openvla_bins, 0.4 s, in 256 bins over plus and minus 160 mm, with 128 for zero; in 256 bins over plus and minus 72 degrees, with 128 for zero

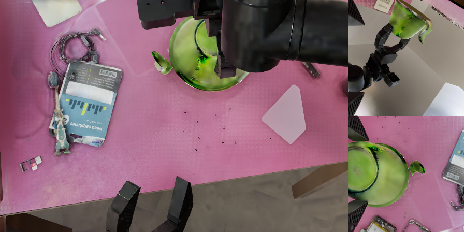R 71 -124 976, 1 25 97, -16 -96 25, 101. L -18 85 891, 24 -95 -19, -66 -1 -75, 108. Camera 1026, 0 -25 -97

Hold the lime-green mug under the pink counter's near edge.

128 128 128 128 128 128 188 130 147 133 127 132 120 255
